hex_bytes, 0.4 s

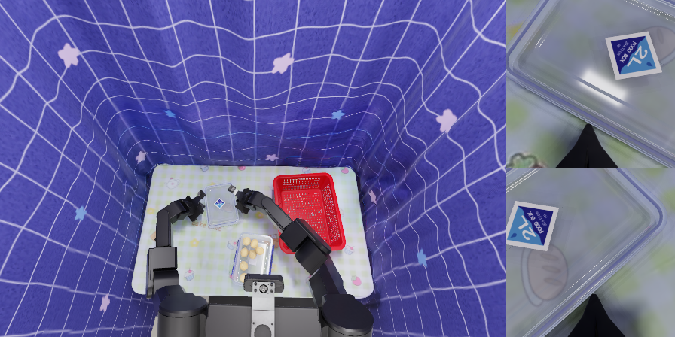R -97 1283 492, -50 81 30, 50 -1 87, 0. L -261 1286 467, 47 80 37, 63 0 -78, 0. Camera 1299, -2 89 46, 100 2 0

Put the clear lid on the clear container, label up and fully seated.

9517AD5B97C980981DFFF97285D6077F580281CFFF
